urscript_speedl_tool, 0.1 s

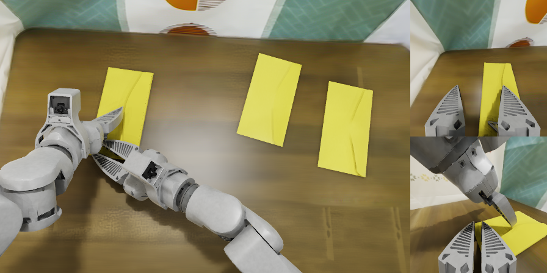R -200 743 184, -80 39 46, 50 0 87, 18. L -222 729 271, -3 77 64, 100 5 -2, 119. Base. Camera 762, 4 96 28, 100 -4 0

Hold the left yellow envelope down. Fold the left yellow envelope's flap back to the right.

speedl(in_tool([0.000, 0.000, 0.000, 0.00, 0.00, 0.00]), a=5) # right
rq_move(217) # right
speedl(in_tool([0.000, -0.004, -0.001, 0.00, 0.00, 0.00]), a=5) # left
rq_move(2) # left
set_base([0.000, 0.000, 0.00])
